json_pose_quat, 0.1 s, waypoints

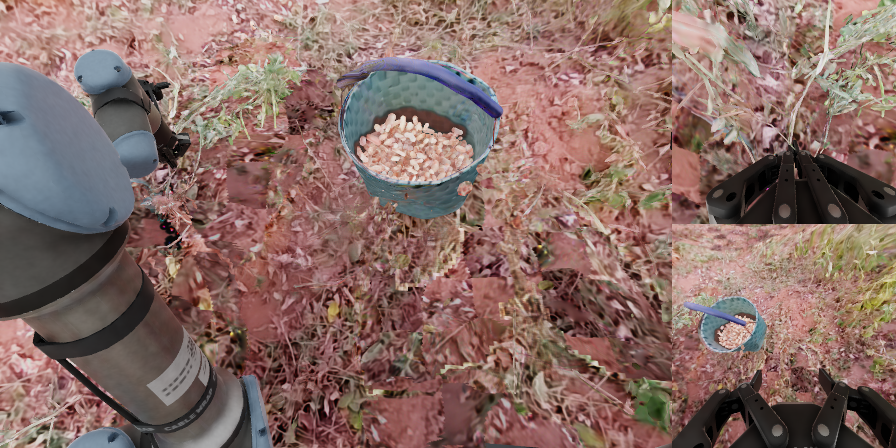R 373 -360 485, 51 2 -86, 2 -100 -1, 88. L 593 446 107, 18 9 -98, 39 -92 -1, 4. Camera 75 6 813, 47 6 -88, 8 -100 -3
{"right": {"position": [0.373, -0.360, 0.485], "rotation": [0.009, -0.965, -0.006, -0.262], "gripper": 0.088}, "left": {"position": [0.593, 0.446, 0.107], "rotation": [0.026, -0.975, -0.197, -0.098], "gripper": 0.004}}

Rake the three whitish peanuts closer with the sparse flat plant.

{"left": {"position": [0.711, 0.404, 0.104], "rotation": [0.023, -0.979, -0.169, -0.114], "gripper": 0.000}}
